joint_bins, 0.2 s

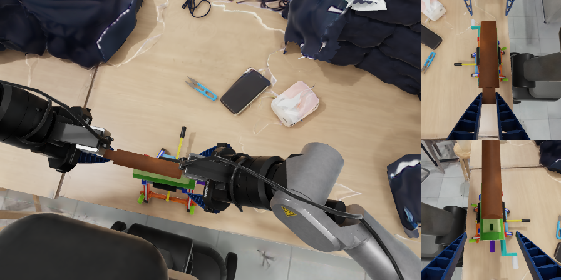R joints -35 -73 23 -136 79 -67 58, 247 -73 255, -4 64 -76, 100 6 0, 77. L joints -50 88 -27 -136 -65 -69 -65, 240 119 295, -1 -52 -85, -100 -5 5, 20. Camera 189 -120 911, 21 6 -98, 26 -97 0

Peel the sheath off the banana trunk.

128 127 127 128 127 128 127 196 128 128 128 128 128 128 128 0
